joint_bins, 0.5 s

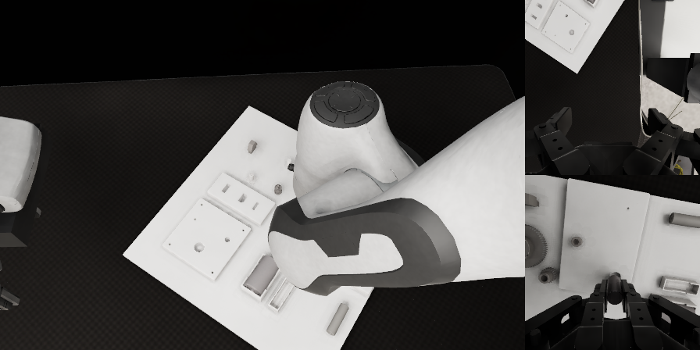R joints 0 15 19 -140 -13 154 99, 455 -87 70, 0 -1 -100, -91 41 -1, 15. L joints 0 -42 0 -153 -1 111 45, 327 246 322, 0 -1 -100, -100 0 0, 85. Camera 156 5 771, 50 -1 -87, -2 -100 0

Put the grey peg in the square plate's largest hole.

134 124 138 137 131 114 133 0 128 128 128 128 128 128 128 255
